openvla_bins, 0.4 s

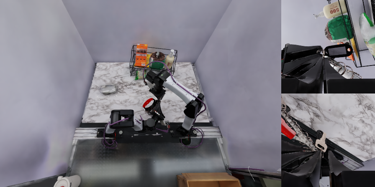R 145 42 843, -1 47 88, 71 -62 33, 12. L 141 85 846, 57 -74 36, -29 23 93, 1. Camera 956, 1 -49 -87

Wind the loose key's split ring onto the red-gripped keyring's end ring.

131 130 123 163 96 146 36 127 129 128 128 129 129 0
